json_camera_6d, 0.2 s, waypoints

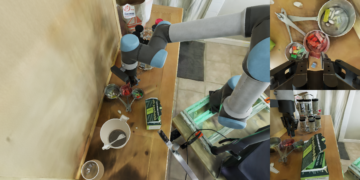R -30 -38 935, -2 53 84, -73 -59 35, 23. Camera 891, 0 -46 -89
{"arm": {"position": [-0.030, -0.038, 0.935], "rotation": [-0.683, 0.608, -0.404, -0.730, -0.587, 0.351], "gripper": 0.023}}

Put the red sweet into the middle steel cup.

{"arm": {"position": [-0.045, -0.013, 0.947], "rotation": [-0.686, 0.616, -0.387, -0.727, -0.571, 0.380], "gripper": 0.000}}
